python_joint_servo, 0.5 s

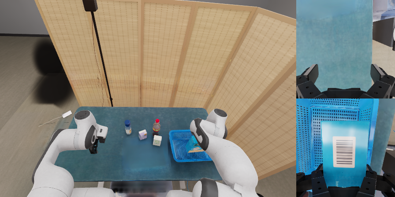R joints -7 -21 -15 -146 -4 125 18, 385 -403 254, -1 3 -100, -99 -14 0, 51. L joints 3 -47 5 -159 4 111 50, 297 292 298, 0 0 -100, -100 0 0, 85. Camera -85 -13 1155, 69 0 -72, 3 -100 3
right.servo_j([-0.123, -0.359, -0.260, -2.540, -0.076, 2.176, 0.322])
right.gripper.move(0.051)
left.servo_j([0.054, -0.822, 0.083, -2.767, 0.062, 1.943, 0.875])
left.gripper.move(0.085)

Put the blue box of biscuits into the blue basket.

right.servo_j([-0.154, -0.210, -0.323, -2.576, -0.096, 2.375, 0.278])
right.gripper.move(0.011)
